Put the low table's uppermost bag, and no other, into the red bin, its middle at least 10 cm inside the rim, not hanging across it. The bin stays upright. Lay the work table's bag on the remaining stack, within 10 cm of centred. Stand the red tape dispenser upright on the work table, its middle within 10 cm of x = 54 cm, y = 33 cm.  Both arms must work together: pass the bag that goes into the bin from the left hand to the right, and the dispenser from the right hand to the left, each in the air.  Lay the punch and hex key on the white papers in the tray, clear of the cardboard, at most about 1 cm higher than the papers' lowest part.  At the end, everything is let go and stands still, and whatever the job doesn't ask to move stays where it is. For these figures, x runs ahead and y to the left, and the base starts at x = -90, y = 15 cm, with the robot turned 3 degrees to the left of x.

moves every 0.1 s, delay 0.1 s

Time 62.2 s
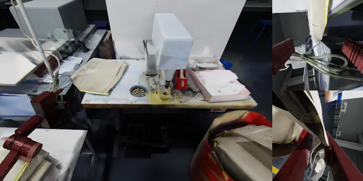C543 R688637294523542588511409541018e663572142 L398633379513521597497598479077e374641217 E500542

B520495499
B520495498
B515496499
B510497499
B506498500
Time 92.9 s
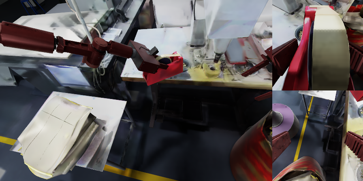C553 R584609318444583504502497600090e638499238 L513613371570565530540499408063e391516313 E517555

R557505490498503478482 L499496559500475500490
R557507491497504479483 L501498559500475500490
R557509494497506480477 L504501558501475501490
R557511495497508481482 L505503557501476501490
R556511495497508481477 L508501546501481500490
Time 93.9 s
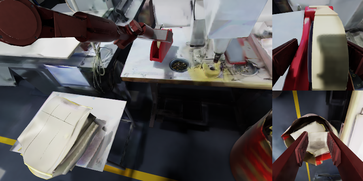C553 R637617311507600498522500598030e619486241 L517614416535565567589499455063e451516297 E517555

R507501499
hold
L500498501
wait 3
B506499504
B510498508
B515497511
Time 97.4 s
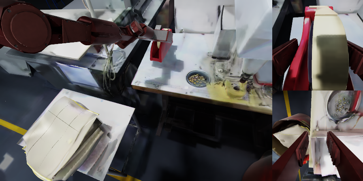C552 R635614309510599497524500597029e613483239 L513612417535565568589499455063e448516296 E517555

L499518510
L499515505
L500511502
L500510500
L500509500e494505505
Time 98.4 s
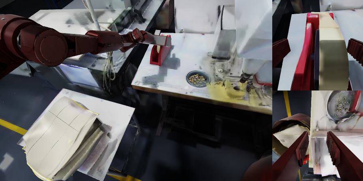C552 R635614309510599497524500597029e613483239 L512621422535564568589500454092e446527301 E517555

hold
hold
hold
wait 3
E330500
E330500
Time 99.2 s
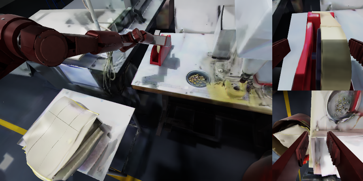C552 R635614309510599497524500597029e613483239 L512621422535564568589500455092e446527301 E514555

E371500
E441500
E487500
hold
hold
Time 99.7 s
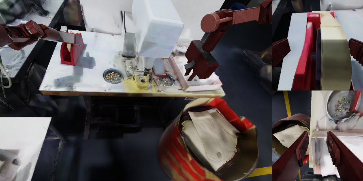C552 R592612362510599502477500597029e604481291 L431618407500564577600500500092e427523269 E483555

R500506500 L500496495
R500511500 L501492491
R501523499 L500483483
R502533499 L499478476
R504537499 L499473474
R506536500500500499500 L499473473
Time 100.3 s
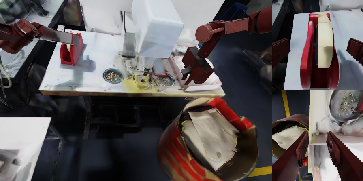C552 R593622362510599502477500597029e603485294 L431612399500565576600500500092e420510266 E483555

R507531500500500498500 L499473473
R507525501501500497500 L499473473
R505518501 L499475474
R503513501 L499477476
R503510501500500499500 L500483483
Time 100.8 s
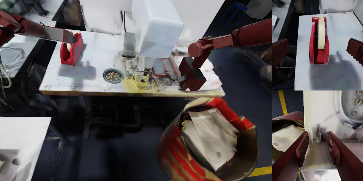C552 R596636363513599503477500597029e600493300 L431600384500565576600500500092e411494258 E483555

R503509501 L500489490
R501505500 L499495496
Re495501500 L499498499
hold
hold
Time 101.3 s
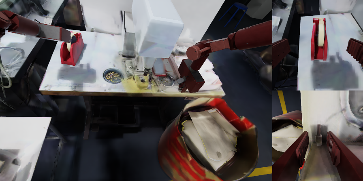C552 R597638363514599503477500597029e598494301 L431596381500565576600500500092e409488255 E483555

hold
hold
R500500500500500499494
R500500500500500499494
R500500500500500500492
R500500500500500500494
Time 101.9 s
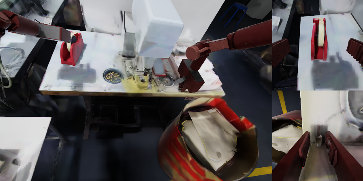C552 R596638363515599503477500597023e597495301 L431596381500565576600500500092e409488255 E483555

hold
hold
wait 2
R500500500500500500494
R500500500500500500494
R500500500500500500491
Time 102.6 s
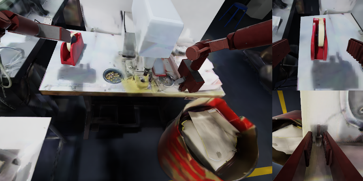C552 R597638363515599503477500597016e597495301 L431596381500565576600500500092e409488255 E483555

R500500500500500500492
R500500500500500500494
R500500500500500500495
R500500500500500500495
R498494499500500501504
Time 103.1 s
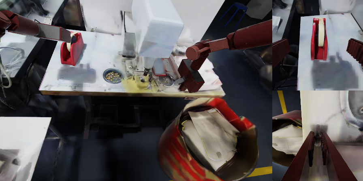C552 R597638363515599503477500597010e598494300 L431596381500565576600500500092e409488255 E483555

R497488499
R493476498499500503500
R490465498499500504500
R490460499499501504500
R491460500499501504500
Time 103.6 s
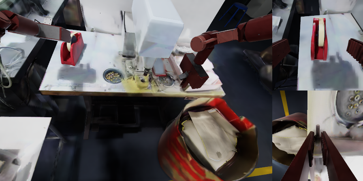C552 R594628362511599502477501597010e601489297 L431596381500565576600500500092e409488255 E483555

R502469506500504503500
R512477511500506501500
R525489517500509499500
R533498522500511497500
R538502524500512497500
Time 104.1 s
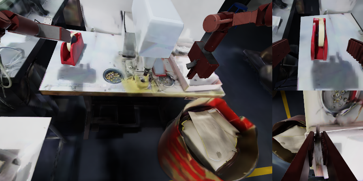C552 R599615368509600501488500599010e606485294 L431596381500565576600500500092e409488255 E483555

R538503524500512497500
R536507522500512497500
R532510520500510497500
R522520514500507498500
R514529508500504499500
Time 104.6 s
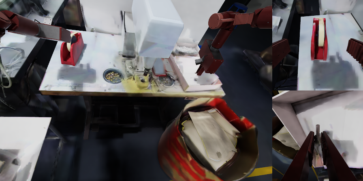C552 R617618380514599499508500600010e609496301 L431596381500565576600500500092e409488255 E483555

R506533502
R502534500
R500527499
R500520499e494512506
R500513500e494508504
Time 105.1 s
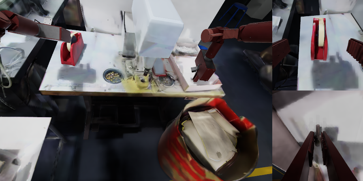C552 R620634380515599498510501599010e609506306 L431596381500565576600500500091e409488255 E483555

R500509501
R500505500
hold
hold
hold
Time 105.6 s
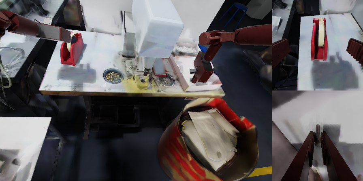C552 R620637381515599498511500599010e608508307 L431596381500565576600500500091e409488255 E483555

R500500500500500500516
R500500500500500500516
R500500500500500500507
hold
hold
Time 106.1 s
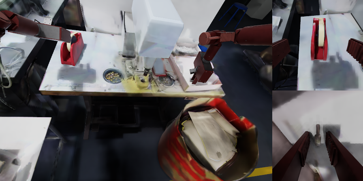C552 R620637380515599498511500599025e608508307 L431596381500565576600500500091e409488255 E483555

hold
R500494500
R500488500
R500474500
R500462500
R493461502500503501500
R486464504500506502500
R472475507501511504500
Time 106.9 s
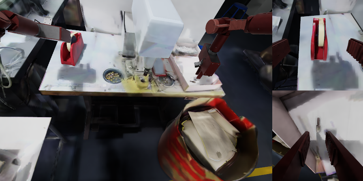C552 R618622381514599497513501599025e608501304 L431596381500565576600500500091e409488255 E483555

R460485508501515506500
R449495510500519507500
R444500511500522508500
R443503511501521508500
R446504511501520508500
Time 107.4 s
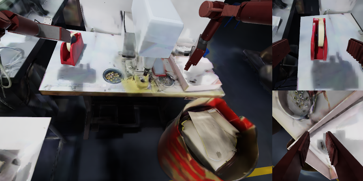C552 R595616386501600496546503589025e601503305 L431596381500565576600500500091e409488255 E483555

R460512509501515505500
R474519507501511502500
R491530505501506499500
R504536504501502497500
R509534502500501497500
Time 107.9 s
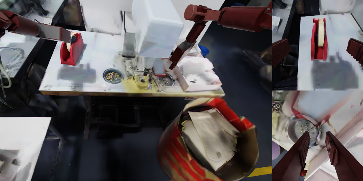C552 R580625390495600499563504577026e594511308 L431596381500565576600500500091e409488255 E483555

R508530502501500497500
R506521501
R504514501500500498500
R502507500e494505501
R500502500
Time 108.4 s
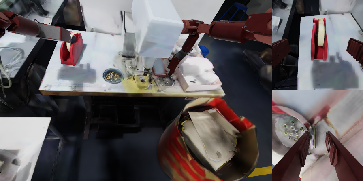C552 R583637391499600500564501577026e593519310 L431596381500565576600500500091e409488255 E483555

hold
hold
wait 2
R501502501
R502505502
R501505501
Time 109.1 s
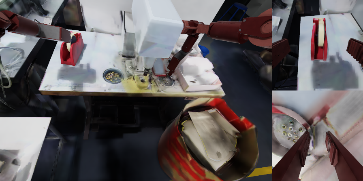C552 R583638391500600500564500577026e592519310 L431596381500565576600500500091e409488255 E483555

R500503500
R501501501500500500494
R503500503500500500494
R503500504500500500489
R504500505500500500489
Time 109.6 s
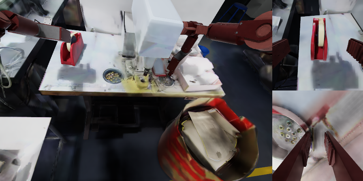C552 R584639392499600499564501577019e592521311 L431596381500565576600500500091e409488255 E483555

R503501504500500500493
R502502502
R501503500
R500503500
R500501500500500500495
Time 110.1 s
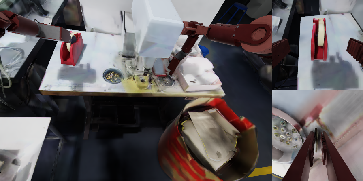C552 R585640393499600500564501577009e593524311 L431596381500565576600500500091e409488255 E483555

R500501500500500500495
hold
hold
hold
R500500500500500500504
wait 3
R499495500
R497489500500500501500
R493476499500500503500
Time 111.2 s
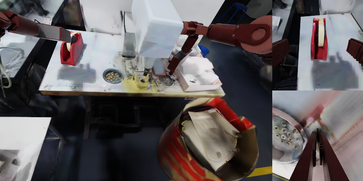C552 R585639393499600499564501577004e593523311 L431596381500565576600500500091e409488255 E483555

R490464498499500504500
R490459498499500504500
R491459497499500504500
R503467499500501503500
R514475500
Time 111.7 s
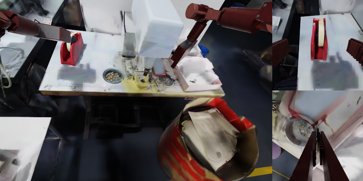C552 R581621392493600498564506577004e595513309 L431596380500565576600500500091e409488255 E483555

R530487500500501499500
R540496501500502498500
R546501502501502497500
R547502502501502496500
R543504501501502497500
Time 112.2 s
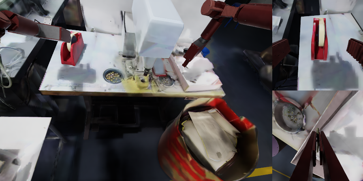C552 R599617392495600498566504575004e603509308 L431596380500565576600500500091e409488255 E483555

R539508501501501497500
R528519501
R517528501
R507533499
R502533499
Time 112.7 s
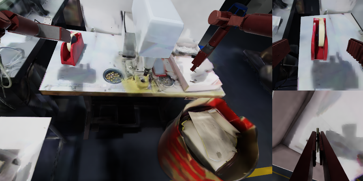C552 R614626393499600500567501575004e609513309 L431596380500565576600500500091e409488255 E483555

R500527499
R500520500
R500513500
R500510500
R500505500
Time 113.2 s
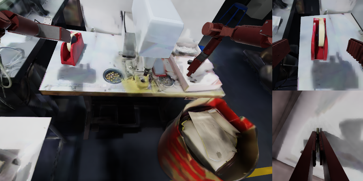C552 R614637393499600500567501574004e608520311 L431596380500565576600500500091e409488255 E483555

hold
hold
hold
R501500500500501499514
R500500500500500500513
R500500500500500500505
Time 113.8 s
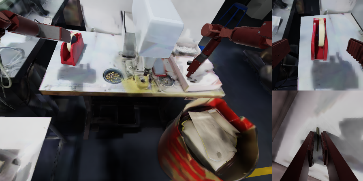C552 R614638393499600500567501574014e608521311 L431596380500565576600500500091e409488255 E483555

hold
hold
hold
R500493500
R500487500
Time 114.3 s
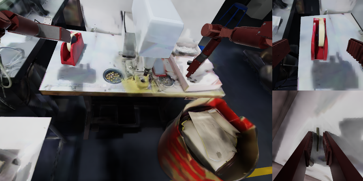C552 R614638393499600500567501574016e608520311 L431596380500565576600500500091e409488255 E483555

R499474502500500500508
R498463503500500500508
R495456505500500500524
R493453507501500500522
R494465506501500500511
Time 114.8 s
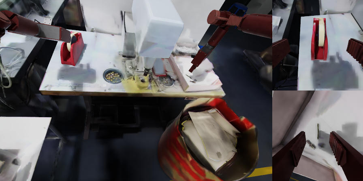C552 R613622394499600499567501574042e608514309 L431596380500565576600500500091e409488255 E483555

R496478504500500500505
R498490502
R499497500
hold
hold
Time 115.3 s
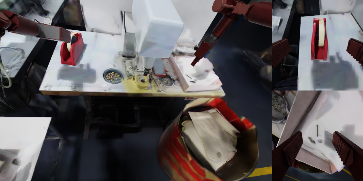C552 R611613396499600500567501574050e607510308 L431596380500565576600500500091e409488255 E483555

hold
hold
hold
hold
hold
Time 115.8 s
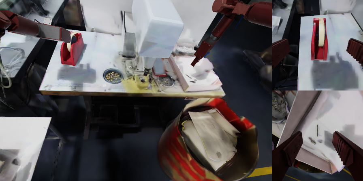C552 R611613395499600500567501574050e607510308 L431596380500565576600500500091e409488255 E483555

hold
hold
hold
hold
hold
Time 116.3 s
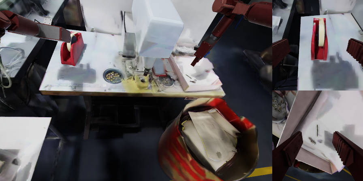C552 R611613395499600500567501574050e607510308 L431596380500565576600500500091e409488255 E483555

done
